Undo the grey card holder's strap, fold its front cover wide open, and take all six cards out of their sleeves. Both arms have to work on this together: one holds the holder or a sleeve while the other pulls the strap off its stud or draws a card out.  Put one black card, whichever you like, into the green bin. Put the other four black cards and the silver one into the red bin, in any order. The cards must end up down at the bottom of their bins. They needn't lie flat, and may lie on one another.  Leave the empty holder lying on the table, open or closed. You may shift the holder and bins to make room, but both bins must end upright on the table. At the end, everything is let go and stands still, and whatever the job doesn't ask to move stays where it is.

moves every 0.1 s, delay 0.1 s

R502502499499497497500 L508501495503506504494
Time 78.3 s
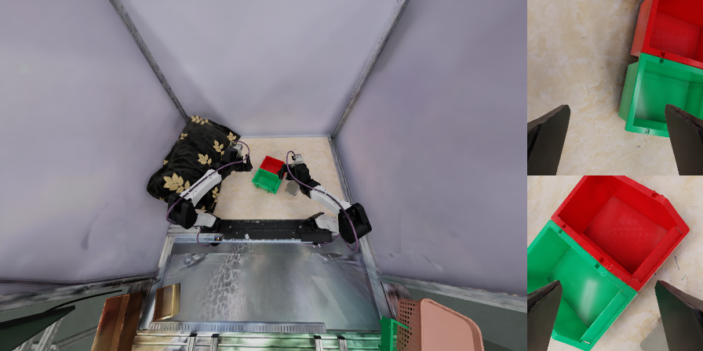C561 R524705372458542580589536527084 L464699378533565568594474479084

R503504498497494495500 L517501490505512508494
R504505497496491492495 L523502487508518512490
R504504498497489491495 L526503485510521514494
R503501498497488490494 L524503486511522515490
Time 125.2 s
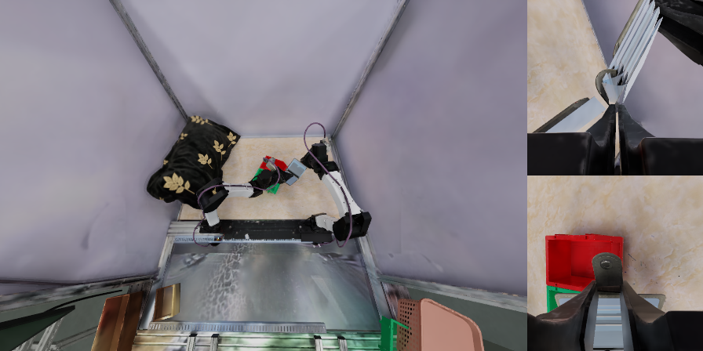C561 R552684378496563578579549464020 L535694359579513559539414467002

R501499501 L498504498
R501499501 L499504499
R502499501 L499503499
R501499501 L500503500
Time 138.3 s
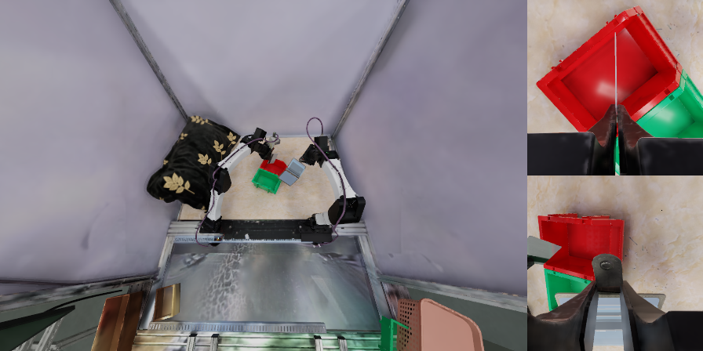C561 R551688383483575564580549464020 L504705395563575522544488411000

R500495495507504497490 L501529500
R500494495507504497490 L501531500
R499487495509505496490 L501532501
R498485499510505496490 L503525505503499498500
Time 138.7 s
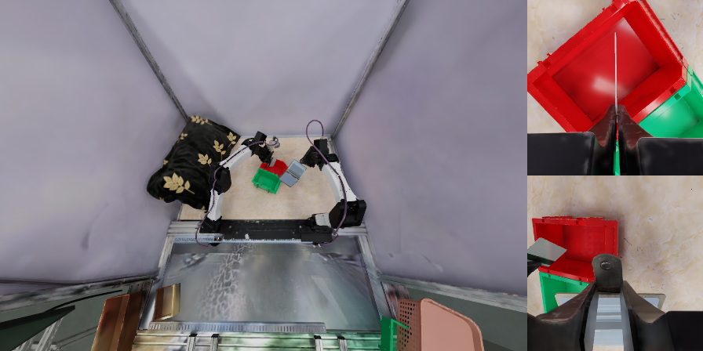C561 R552688380487573567580548463020 L503713394562576519544486412000

R499489498510505496490 L503526505504499498500
R500492499507504497490 L503519504503499498500
R501491500508504497490 L503516505503499498500
R501490501508504497490 L504513505503499498500
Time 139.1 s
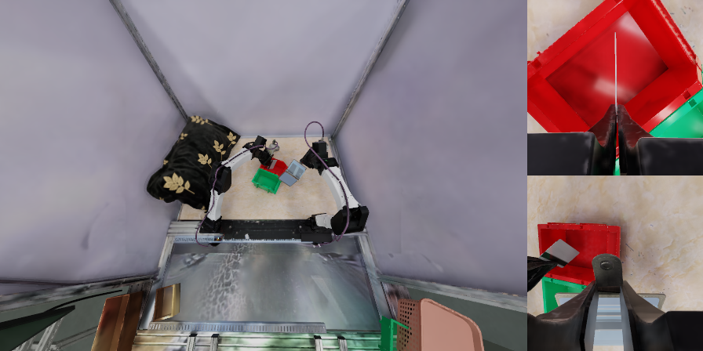C561 R552687379492569572580548463020 L504720394562576520544487411000

R499491499508504497490 L502517503
R499490499508504497490 L501519501
R500491501507503498490 L501516501
R500491501507503498490 L501515501
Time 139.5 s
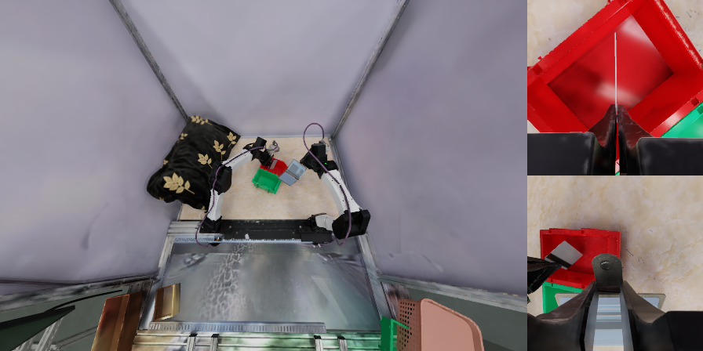C561 R552686378495565576580548464020 L504723395563575521544488411000

R501492500507504497490 L500515501
R500491499508504497490 L500517500
R499489498508504497490 L500518500
R501489500507504498490 L500516500
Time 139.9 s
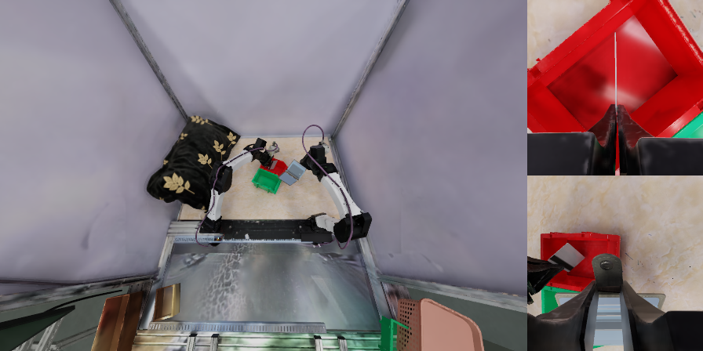C561 R551685377498562579581548465020 L504725395563574521544488411000

R501491502506503498490 L500513500
R501494503504503499490 L499510499
R500496503503502499490 L499509499
R500495503 L499508499
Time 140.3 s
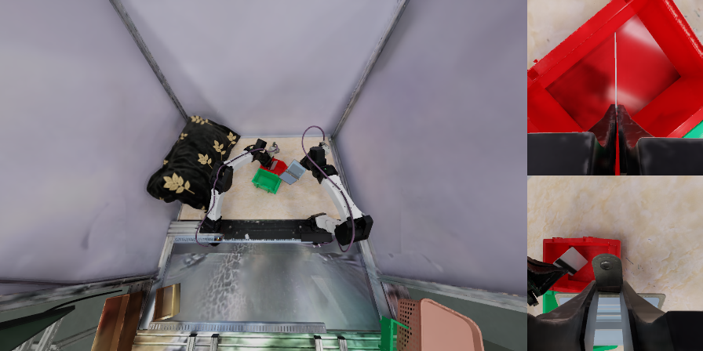C561 R552684377500559580580548464020 L504727395563574521544488411000

R499495503 L499506499
R499496502 L500502501
R499497502
R500498501
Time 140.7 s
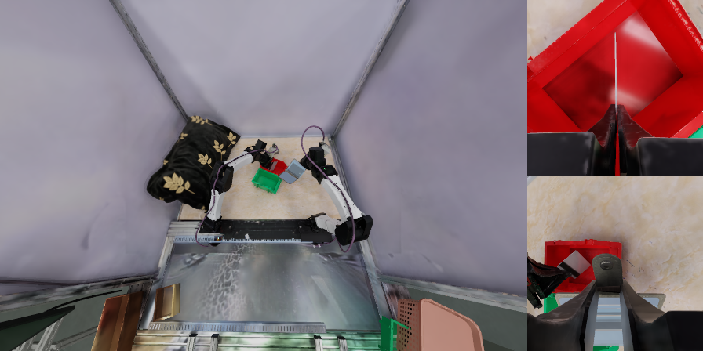C561 R552683377501558581580548465020 L504728395563574521544488411000

hold
hold
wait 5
R500497497503502498490 L499501499500500500516
R500495494507504497490 L499501499500500500516
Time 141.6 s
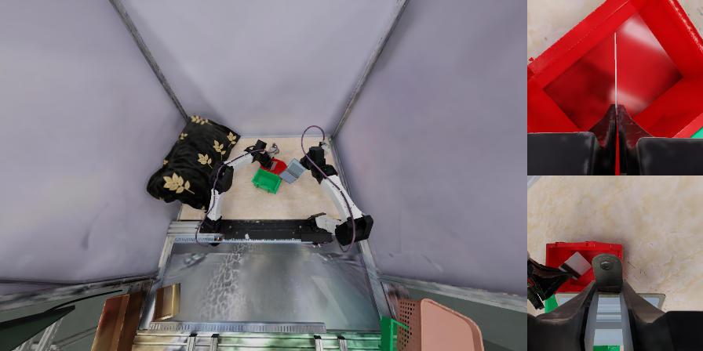C561 R552683377502557582580548465020 L504728395563574521544488411001

R500492492510505495490 L500501500500500500514
R502490492512507495490 L501498501
R504489496511508495490 L501482502
R505491498510508496490 L501467502
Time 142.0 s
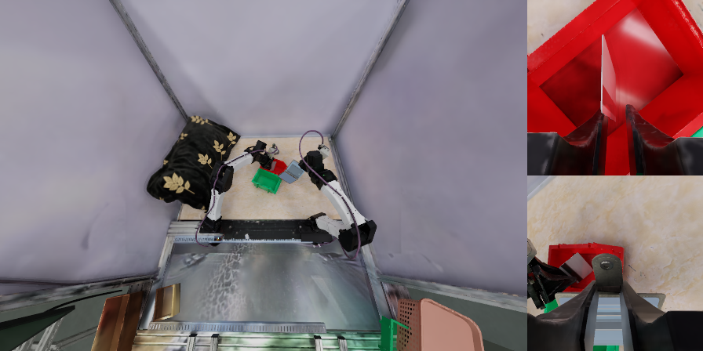C561 R550681374506549587582548468020 L504729395563575521545487411015

R505493499509508496490 L501452501
R505496500506507497490 L501456501
R505495499506507496490 L499454492
R505494498507507496490 L496453483
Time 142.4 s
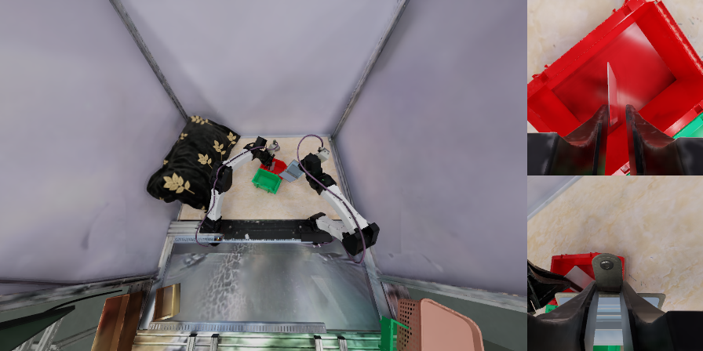C561 R551679373512542590581548467020 L505721396563574522545488411015

R504495497508507496490 L497444478
R504494495509507496490 L499432476
R505492496509507495490 L502427472503500496500
R505492497509507495490 L503434469501501496500
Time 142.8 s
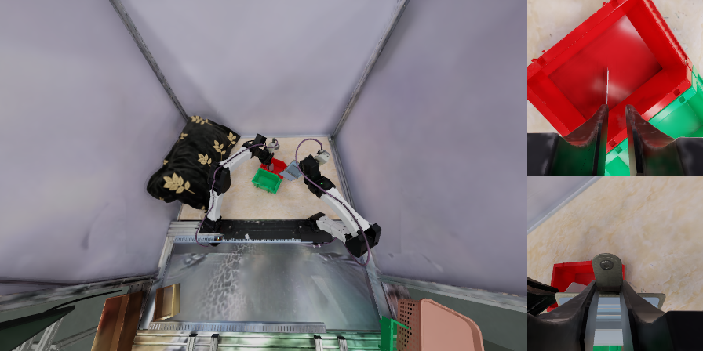C561 R550678371516534593582548468020 L504711392562575521546486412015

R506491496509508495490 L505442467497500492500
R506491495510509493490 L506448467493499488500
R506493496508507494490 L509453465489498483505
R506496499505506495490 L513456462486499479505
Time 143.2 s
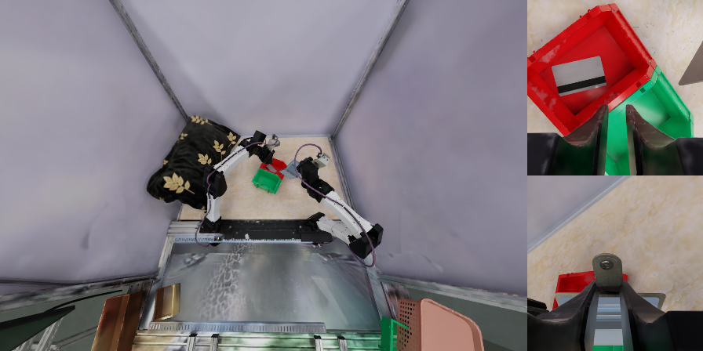C561 R550675369521524595581549469020 L505699385567571520547480414016

R507498501502505496490 L516458463484499476506
R506500502500503496490 L520457467485500473500
R503502501499502496490 L521455469486499472500
R502503501498501496490 L521452470486499471500
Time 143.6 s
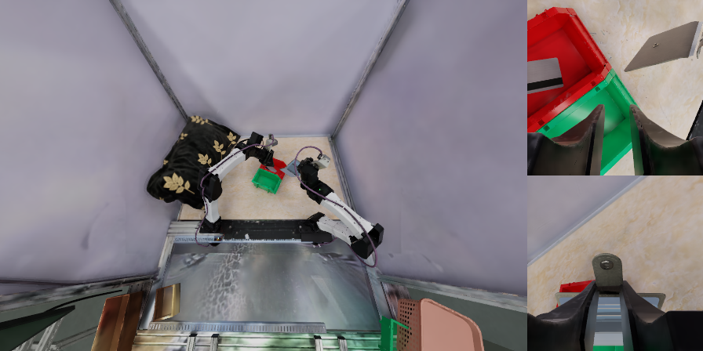C561 R551674369525521595581550468020 L509694376579561512545457421022

R502504501498501496490 L521448471487499470505
R500504501498500497490 L521446472488499470505
R500503501 L522448474490500471506
L523451475491501473500
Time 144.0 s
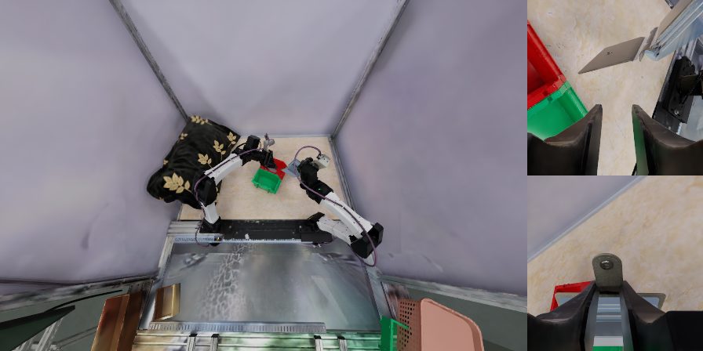C561 R552674369526522594582547467020 L513687369590543509537437432027

L519457481495502479500
L519463485497502483500
L518467489499502486500
L516472489500502488500
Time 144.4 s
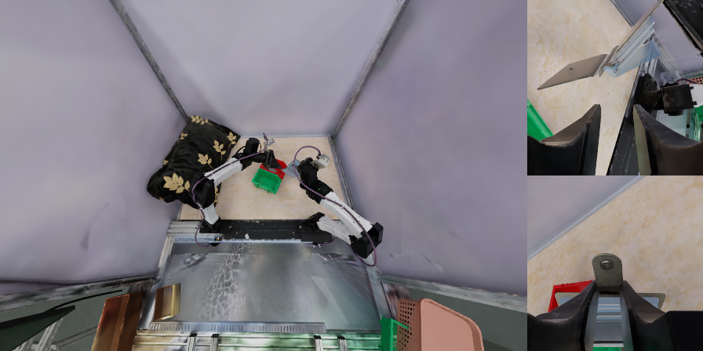C561 R552674369526522594582547467020 L518682366595530508528427438028

L515478490501502491500
L513484492502502493500
L512488494502502495500
L512492496502502496500
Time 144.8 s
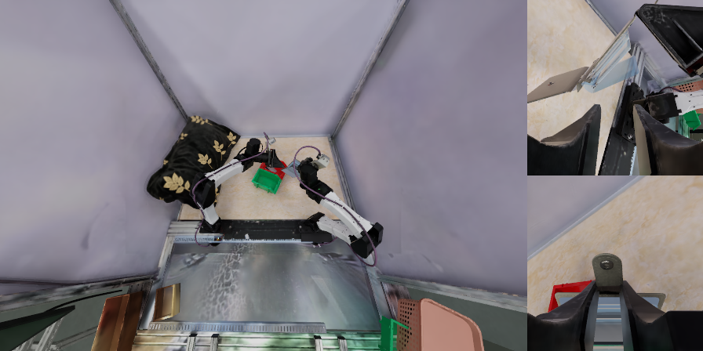C561 R552674369526522594582547467020 L522678365597524507523425439028

L512496498502502497500
L513498500502501498500
L510496500502501498500
L508492500503501498500
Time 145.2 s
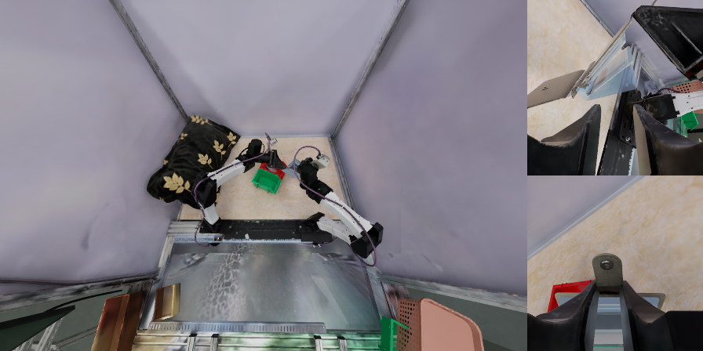C561 R552675369526522594582546467020 L524680364597524506523423440028

L506488500504500497500
L505487501504500497500
L505487501504500497500
L505488500504501497500
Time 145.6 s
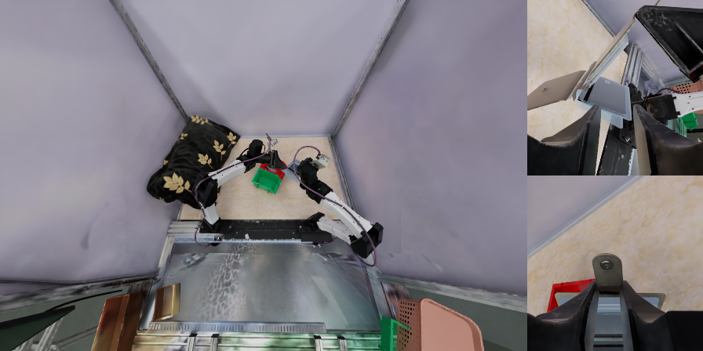C561 R551675369526522594582546467020 L525680364597524506523423440028

L504488500504501498500
L503490501503500498500
L502494501
hold
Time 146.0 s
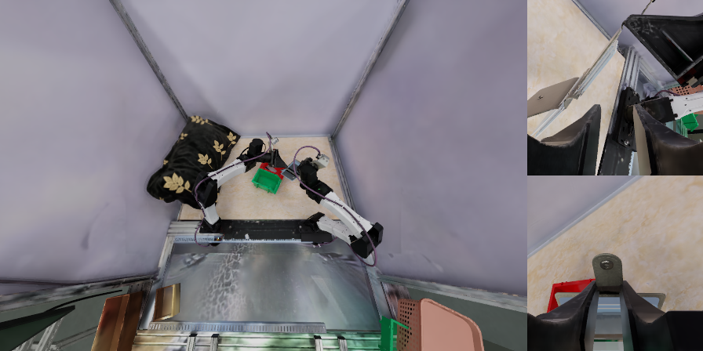C561 R551675369525522594582546467020 L526677364597522506521425438028

hold
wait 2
R498497500504501498490
R495495500507501496490
R494493500511502494490
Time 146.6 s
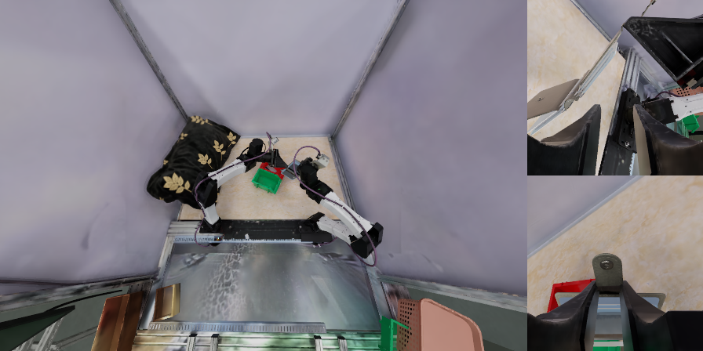C561 R551674369525520595582547468020 L526677364597522507521425438028

R494494499512503492490
R497493499513504492490
R499489499514505492490
R501490500511505495490
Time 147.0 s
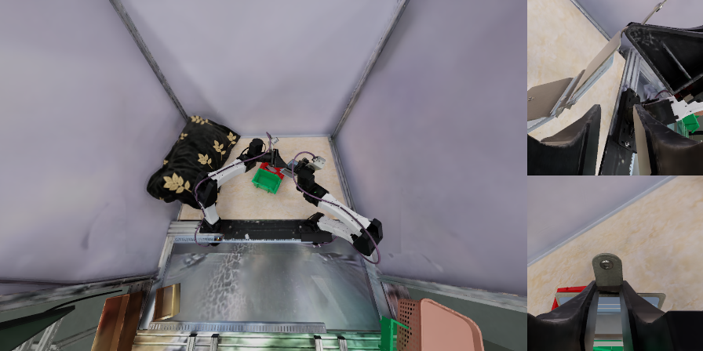C561 R547673369525508596586544473020 L526677364597522507521425438028

R503493500507504497490
R504495499504503498490
R503499498502502499490
R502503498
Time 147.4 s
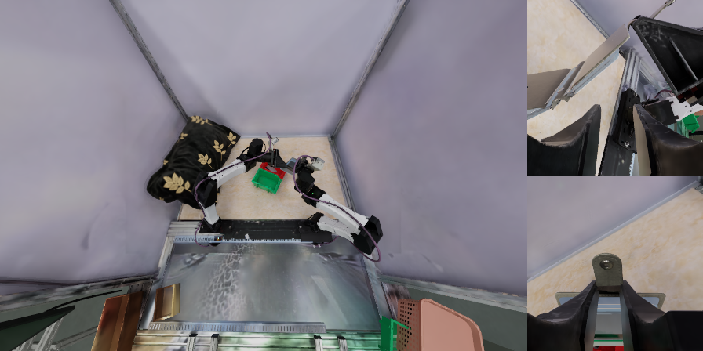C561 R548670370528502596586544474020 L526677364597522507521425438028

R502504498
R501505498
R500504499
R500501499
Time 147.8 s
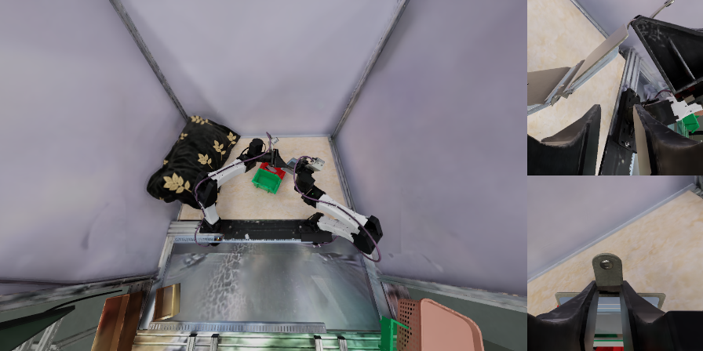C561 R548671369529502596586543473020 L526677364597522507521425438028

hold
hold
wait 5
R498500500502500498490 L497500500502498497494
R497499499504501497490 L495499501503496495494
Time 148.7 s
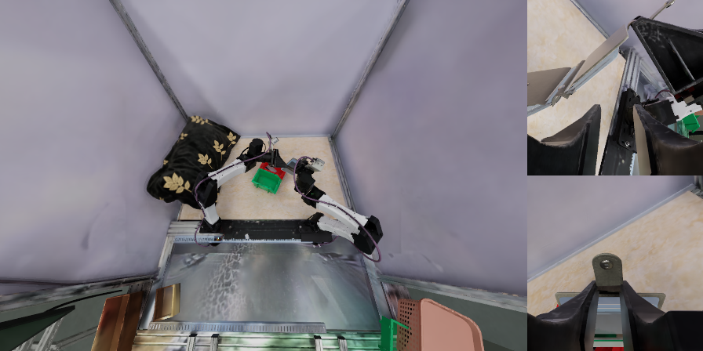C561 R548671369529501596586543473020 L526677364597522507521425437028

R496498499506501496490 L493498501504493492487
R496495500507501496490 L492490502505492490491
R496493501508502496490 L492481503507491487488
R497492501509502496490 L493476504509491485493
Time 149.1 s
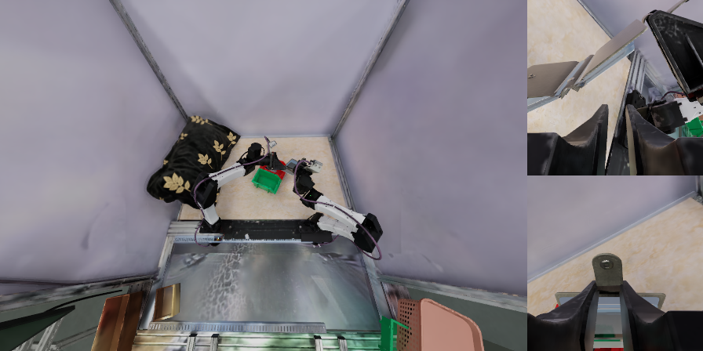C561 R547672369529495596588540475020 L524682364598518512522425437013

R497493501507501498490 L492476505509490485487
R499493501505501499490 L492478505508490485491
R500492500504501500490 L494480505506492488500
R500495501 L496480503504495491500
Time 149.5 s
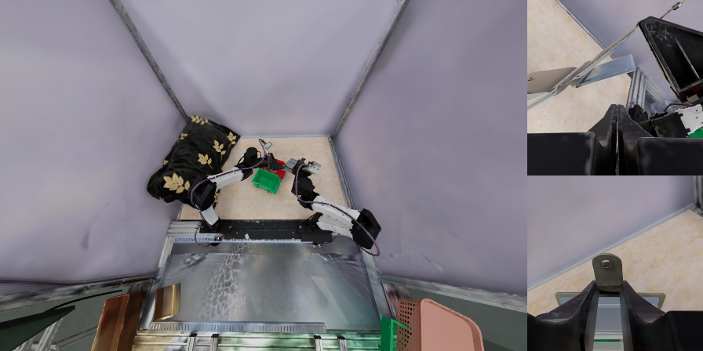C561 R546670368531490595588541476020 L522680365598508520520428434000

R499499501 L498481502503497493500
R498502501 L498484501502498495500
R499503501 L497487500501498496500
R499502501 L497489499501499497500
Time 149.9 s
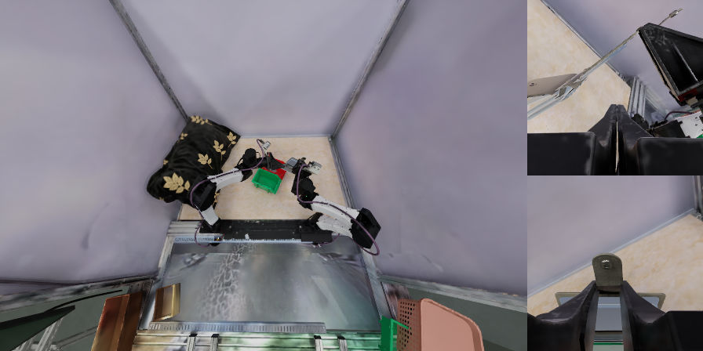C561 R546669369531488594588540476020 L522678366597505522519428433000

R499502501 L497491499501499497500
L498494499
hold
L500503501
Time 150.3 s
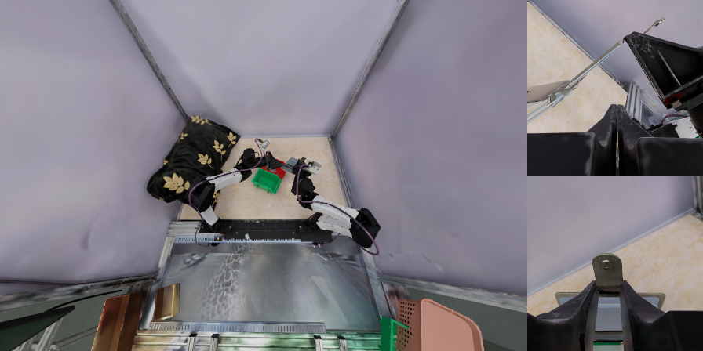C561 R546670369531488594588540476020 L522675365597501523517429432000

L500503501
L500503501
L500503501
L500503501
L500503501
L500503501
L500503501
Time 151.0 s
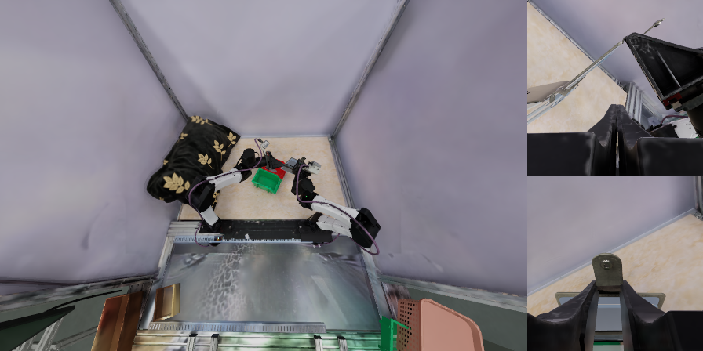C561 R546670369530488595589540476020 L522675365597501523517429432000

L500502500
L500503500
L500503500
L500502500
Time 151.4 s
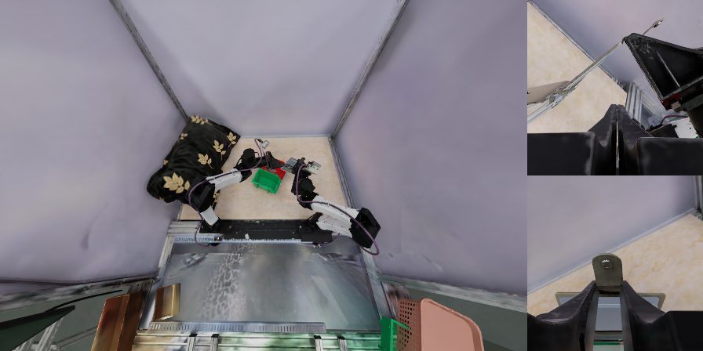C561 R546670369530489595589539476020 L522675365597501523517429432000

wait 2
R502502502495498503490 L502500502494496503500
R503506505491497505490 L503499503489492505500
R504506506487495507490 L504497504484489507500
R505502507486495509490 L506490503483487507500
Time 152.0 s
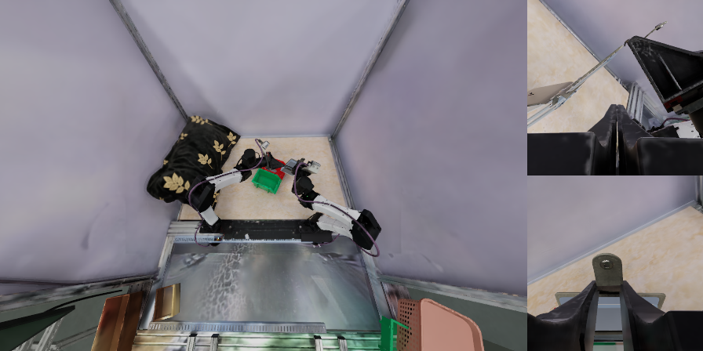C561 R547672370529495596589539475020 L522679366596508528524424439000

R503506507485494510490 L505482503483486506500
R503511506483493509490 L503480504483485506500
R503513505482493509490 L502483504482485507500
R503511504483493509490 L502487504481485508500
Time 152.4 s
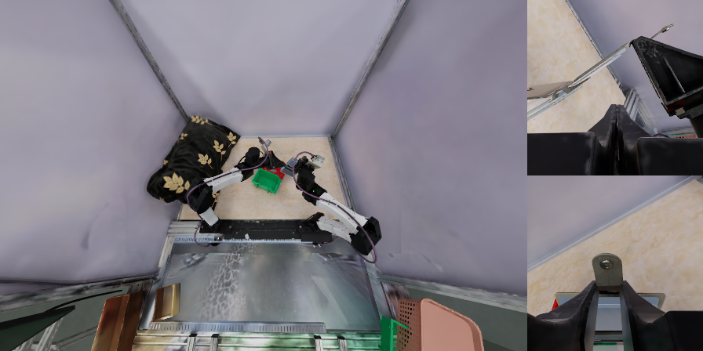C561 R549675373523513597587542474020 L524676367591519537535418456000

R502508505484494510490 L501490503481485508500
R501508505484494510490 L501491502480485508500
R501507505484494509490 L501493503480485509500
R501504505485494510490 L501495503480485509500
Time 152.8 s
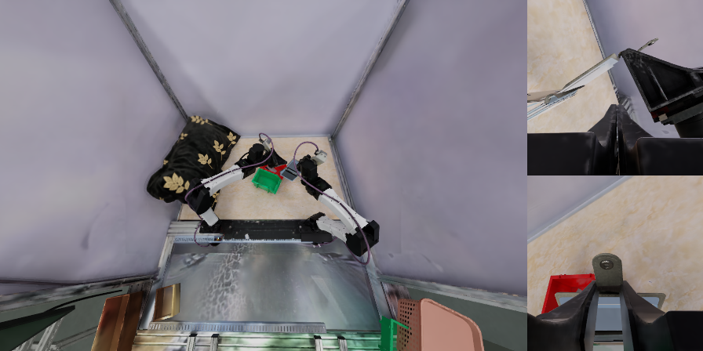C561 R550679375517532593585544470020 L525672368584531545545414475000

R501501505486494510490 L502500503479485510500
R501500506487494510490 L502509503478485511500
R501499506487494509490 L503513503477485512500
R501499506487494509490 L503513502478486511500
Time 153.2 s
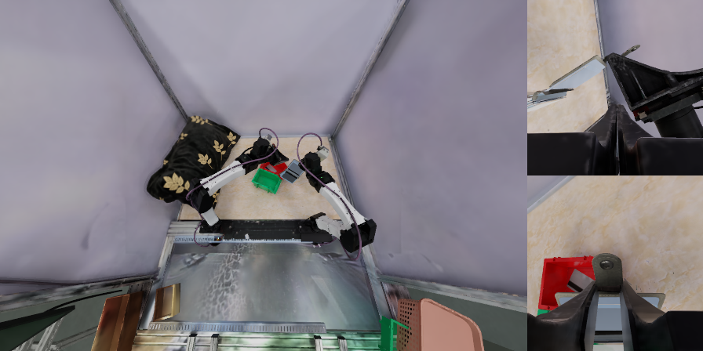C561 R552683376509549587582546466020 L527669370575543549552414496000

R500498507487494509490 L505512502479487510500
R500498507488494509490 L506513502481488510500
R499495504493495507490 L510516503482490509500
R498492502497496504490 L512518503484492509500
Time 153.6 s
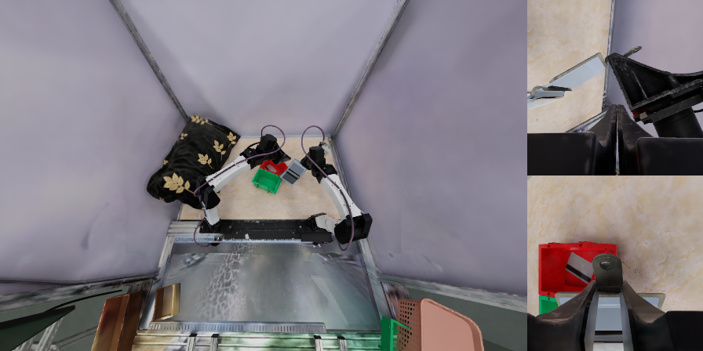C561 R553686378501562578580547462020 L531669372567555549556419516000

R498489500501498502490 L514521503485493508500
R499486503503499501490 L513520502487495507500
R501485505504500500490 L511517501489496506500
R501484506505501500490 L506512498492497505500
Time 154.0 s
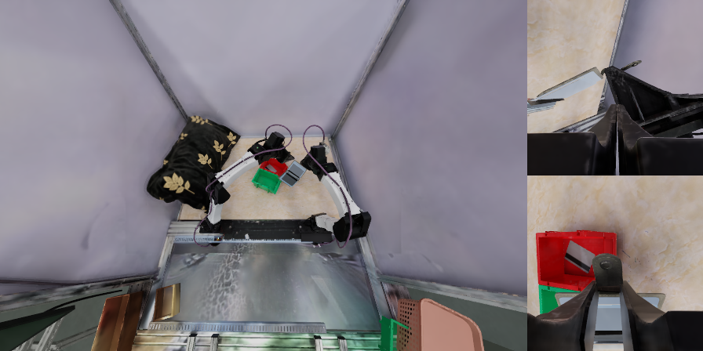C561 R552687377497565576580547462020 L536674375562564546558424528000

R502485506505501499490 L505509498494498504500
R502491504503501499490 L504507497495498504500
R503495503 L506506499496499503500
R503497502 L507508499496499504500
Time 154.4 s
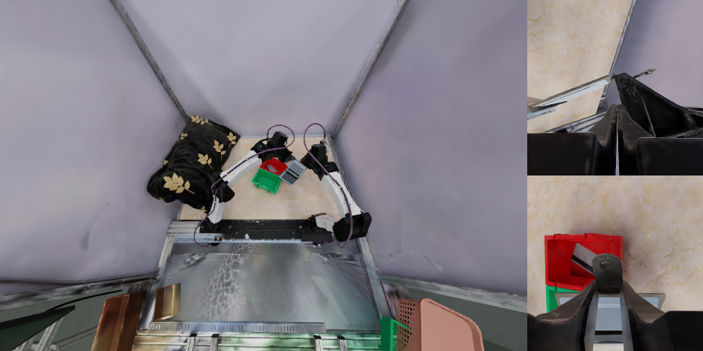C561 R552684378497563578579549464020 L538675375560566544559426532000

R502498502 L507510499495499504500
R502499501 L507510498495499504500
R501499501 L504509497496499504500
L500508495497499503500
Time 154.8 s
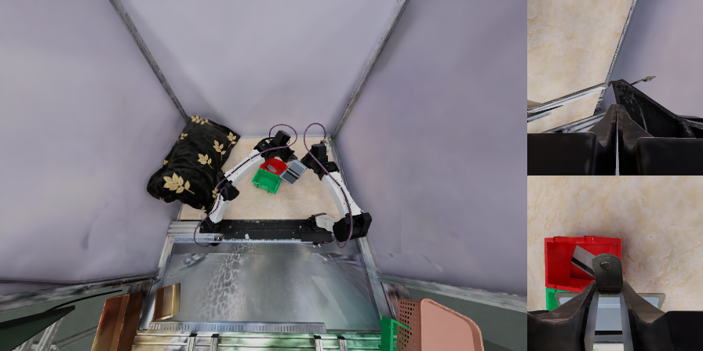C561 R553684378498562578579548463020 L541676377559568543559427535000

L499505495497500503500
L499503496498500502500
L499502496
L499503496
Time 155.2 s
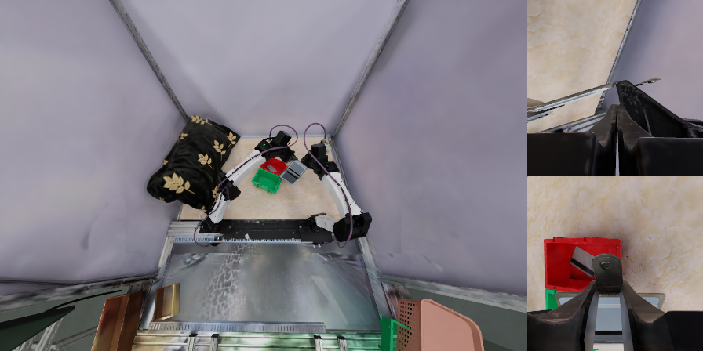C561 R553683378499562578579548463020 L540677376558569542560428536000

L500503496
L500502497
hold
hold
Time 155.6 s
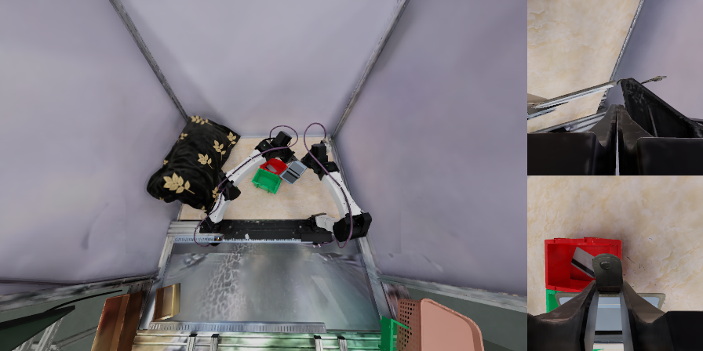C561 R553683378499562578579548463020 L540678375558571541561429536000

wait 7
L500502503
L500504505
L500506506
L500508507
L500509508
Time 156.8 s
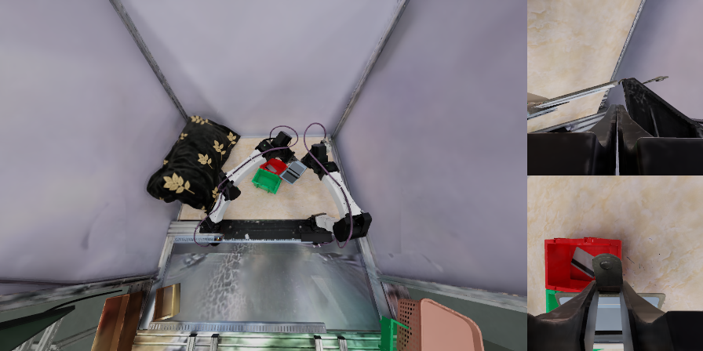C561 R553683378499562578579548463020 L540678375557571541561429537000

L501511508
L500511508
L500509508
L499508507
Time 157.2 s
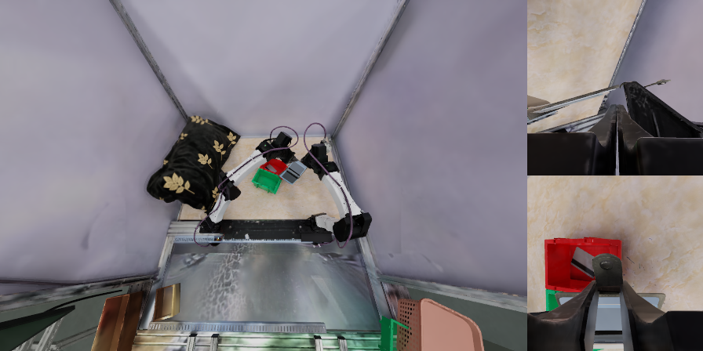C561 R553683378499562578579548463020 L541680376557571541561430537000

L499504506
L499504506
L499504505
L499504505
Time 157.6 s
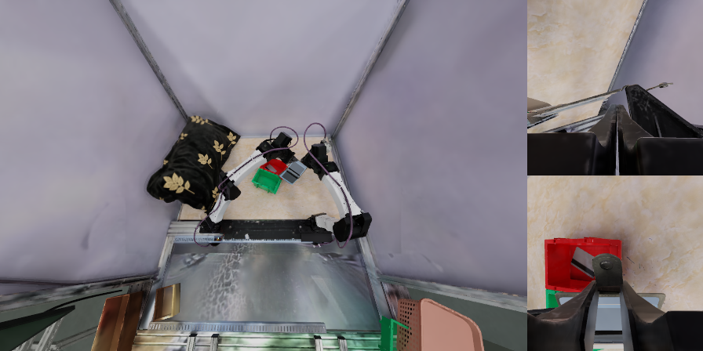C561 R553683378499562578579548463020 L541680376557571541561430537000

L499504505
L499502503
hold
L501499498
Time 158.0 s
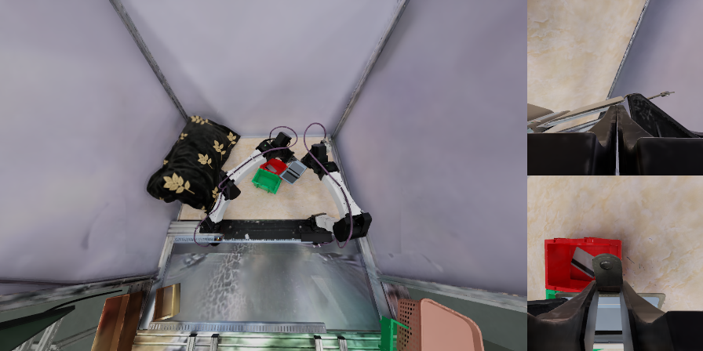C561 R553683378499562578579548463020 L540682378557571541561429537000

L500499498
hold
L500499499
L499498499
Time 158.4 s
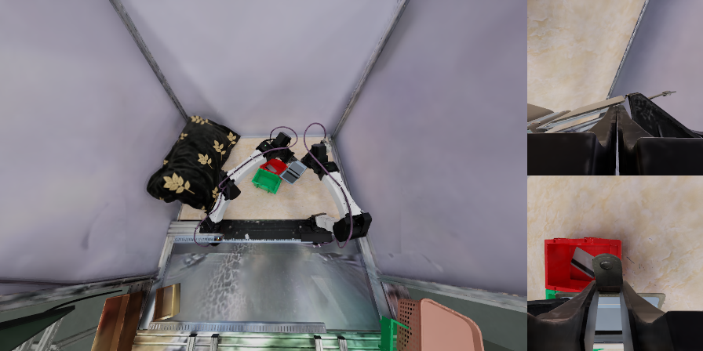C561 R553683378499562578579548463020 L541682378558571541561429536000

L499497499
L499497499
L499497499
L498498498
L497499497
L497500496
L495500496
L494500495
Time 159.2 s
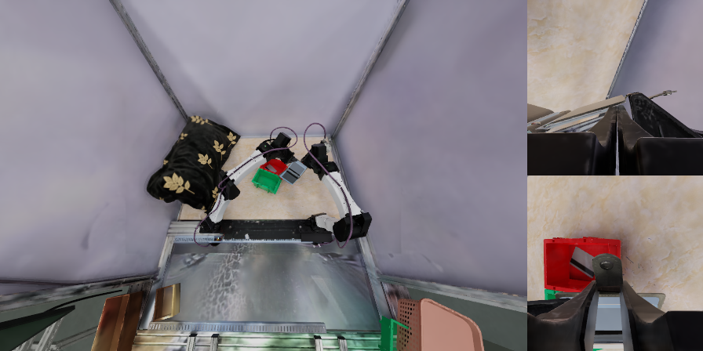C561 R553683378499562578580548463020 L541682377559570541560429536000

L493501494
L492502494
L492502494
L493502494
